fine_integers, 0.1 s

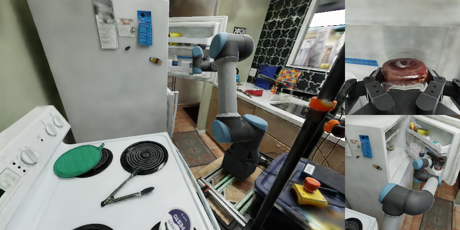R 729 -307 436, 58 -78 -24, -80 -59 1, 71. Camera -249 710 531, 72 -54 -45, -57 -82 6
72867,-30739,43563,18899,-9479,14702,7096

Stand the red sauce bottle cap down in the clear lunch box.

72966,-30655,43059,18923,-9486,14657,3148
